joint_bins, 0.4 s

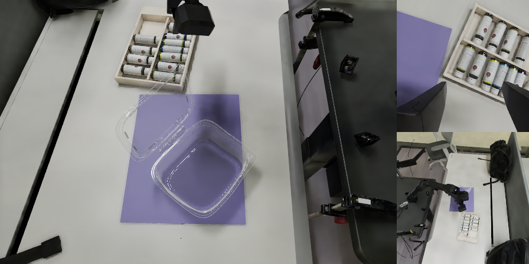R joints -10 130 124 -62 -3 -29, 523 -87 210, 38 -2 -92, 31 -94 15, 48. Camera 437 349 577, 5 -45 -89, -100 -7 -2

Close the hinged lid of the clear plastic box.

146 103 131 99 127 100 147
